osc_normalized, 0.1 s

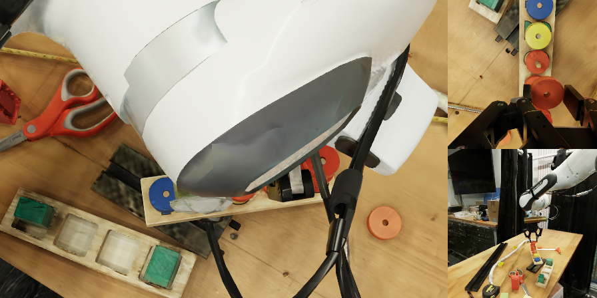R 600 -69 118, -12 2 -99, 65 76 -6, 36. Camera 461 -134 677, 20 17 -96, 64 -76 0

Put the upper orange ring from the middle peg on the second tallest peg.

[0.003, -0.008, -0.042, 0.000, 0.000, 0.000, 0.43]
